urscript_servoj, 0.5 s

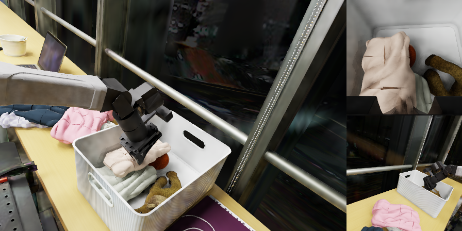R joints 0 151 139 -45 -5 -7, 599 11 97, 54 9 -84, 16 -99 0, 22. Camera 310 -412 551, 59 64 -48, 79 -57 21
servoj([0.0030, 2.6391, 2.4312, -0.7925, -0.0855, -0.1275])
rq_move(180)

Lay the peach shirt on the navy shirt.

servoj([0.0021, 2.5787, 2.4260, -0.8443, -0.0871, -0.1273])
rq_move(255)
